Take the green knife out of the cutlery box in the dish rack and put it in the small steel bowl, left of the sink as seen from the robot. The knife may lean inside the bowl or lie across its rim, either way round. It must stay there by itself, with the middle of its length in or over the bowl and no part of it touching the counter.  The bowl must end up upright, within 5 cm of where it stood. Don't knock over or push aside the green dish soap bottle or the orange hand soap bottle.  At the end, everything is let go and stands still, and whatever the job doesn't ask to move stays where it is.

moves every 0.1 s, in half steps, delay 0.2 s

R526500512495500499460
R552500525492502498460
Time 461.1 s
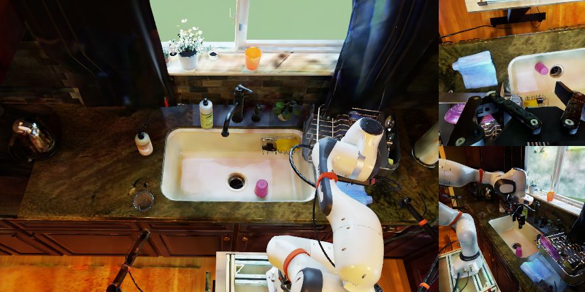C559 R606786381495600504401494512088e571711265

R591498543486502497460
R622496560481502495468
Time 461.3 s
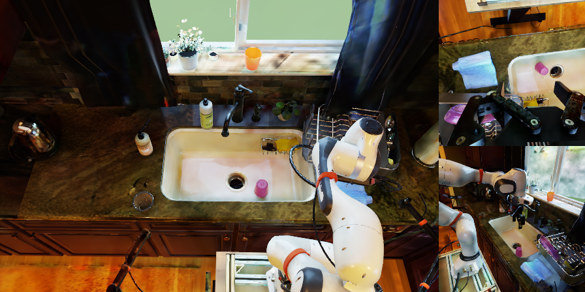C559 R607786381494600503401494513076e572709266

R649496574475502494477
R666498582472500491486
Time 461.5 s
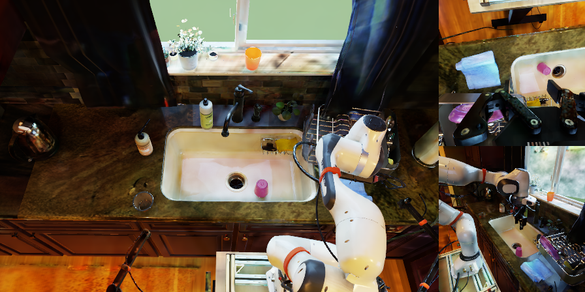C559 R613786384495600500401495514058e574706272

R674498587469500491500
R677498585464500491500
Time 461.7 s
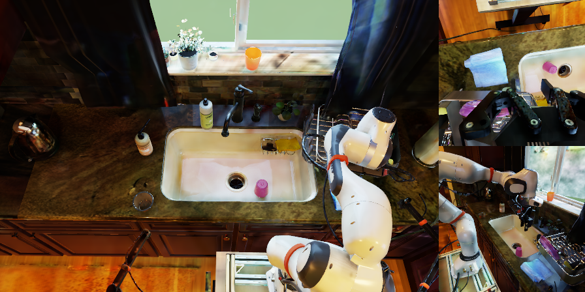C559 R624786389496600496401497515044e576703283

R676496583464502491500
R676492583463502492500
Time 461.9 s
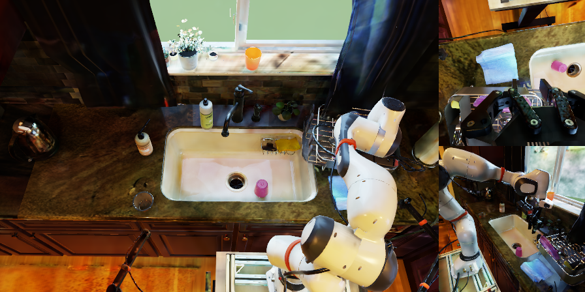C559 R636786395498600490401500516044e580700297

R675496582465502493500
R672500584465500493500
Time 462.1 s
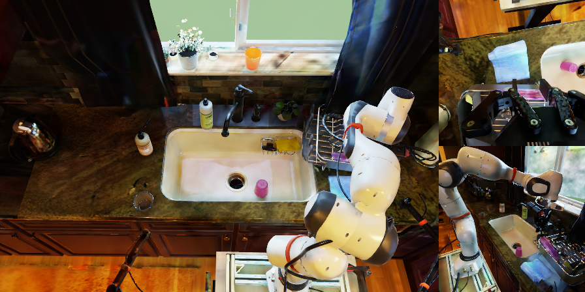C559 R648787400500599483402503517044e583700312

R659526582470500497500
R646548580476502498500
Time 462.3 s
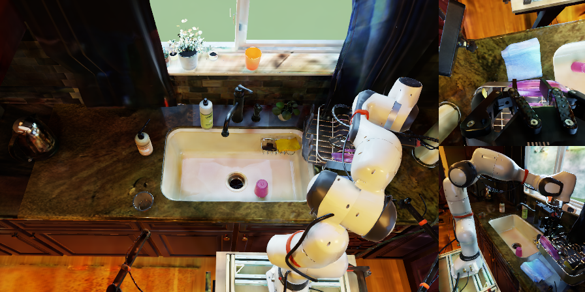C559 R660787405503597476402507517044e587703326

R620568568482502501500
R598578555487500501500
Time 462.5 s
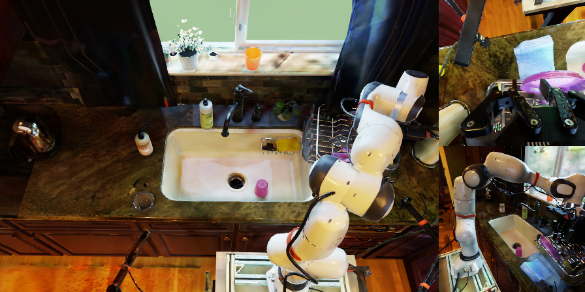C559 R671790410504595470402510517044e592708339

R570568539492500502500
R552554532
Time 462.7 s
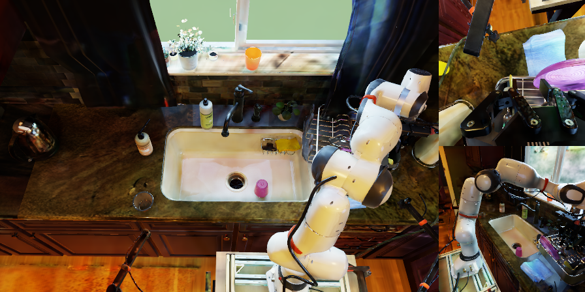C559 R679797414505594466402511517044e596714348

R532526525
R520504518
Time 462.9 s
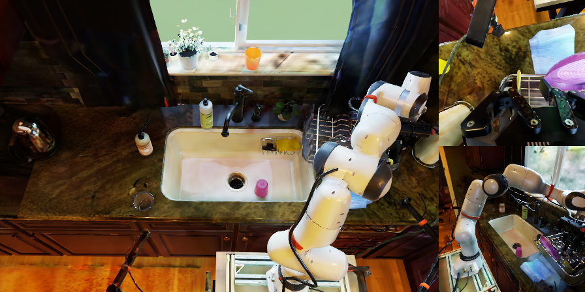C559 R683804415504593464402511517044e599719354

R512492516
R507486512
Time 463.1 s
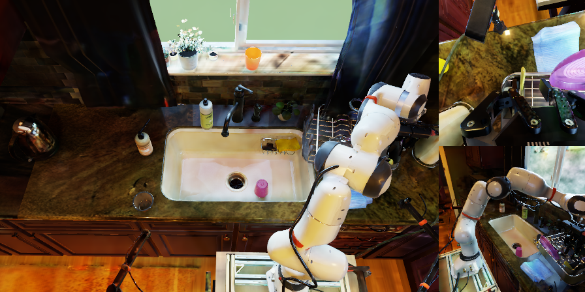C559 R684806416504593463402511517044e600721356

R506488510
R505490509
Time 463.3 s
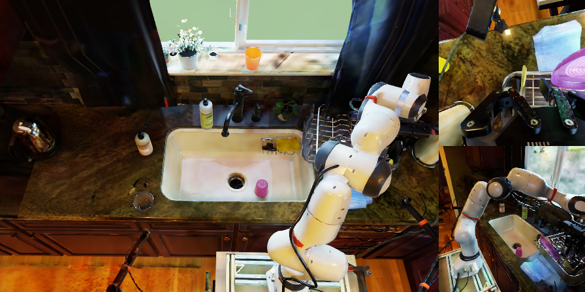C559 R684805417505593463402511517044e600721356

R505494504
hold
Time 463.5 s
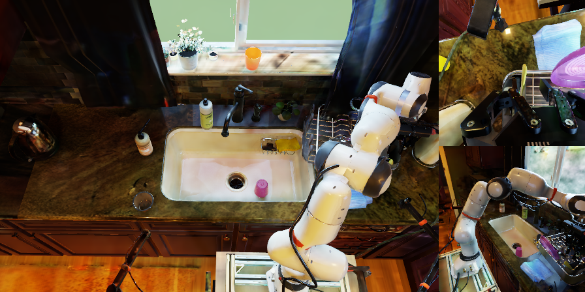C559 R685805418504593465402511517044e601721356

hold
hold
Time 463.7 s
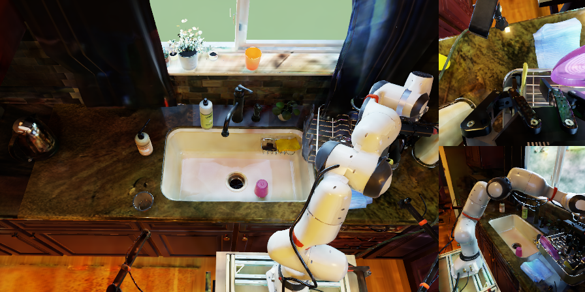C559 R685804418504594465402511517044e601721356

hold
hold
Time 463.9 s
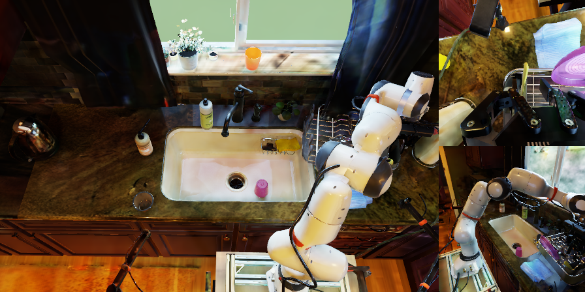C559 R685804418504594465402510517044e601722356

hold
hold
